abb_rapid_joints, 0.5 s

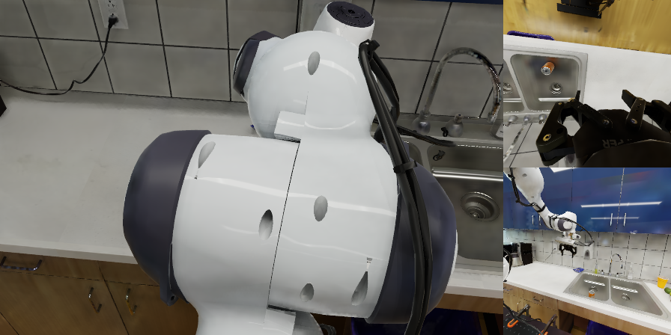R joints 2 -15 -10 -140 12 134 -23, 488 -33 515, 17 16 -97, -12 98 14, 86. Camera -197 -7 1177, 69 7 -72, 9 -100 0
MoveAbsJ [1.9,-14.6,-9.6,-139.9,11.7,133.6,-23.4], vmax, fine, tool0;
g_MoveTo 86.4;

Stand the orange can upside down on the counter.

MoveAbsJ [-1.2,5.4,-18.4,-137.8,29.1,150.6,-58.9], vmax, fine, tool0;
